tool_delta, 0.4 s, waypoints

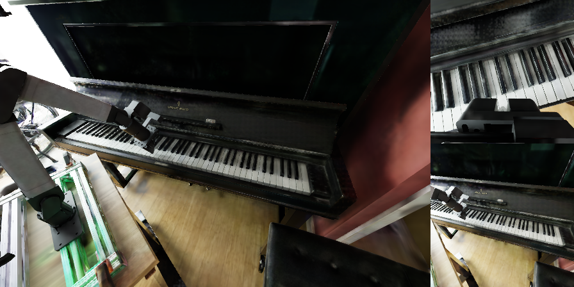R -320 519 497, 22 91 35, 85 0 -53, 0. Camera 537, -3 69 72, 100 4 0

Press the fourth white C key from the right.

R493500511500496500500
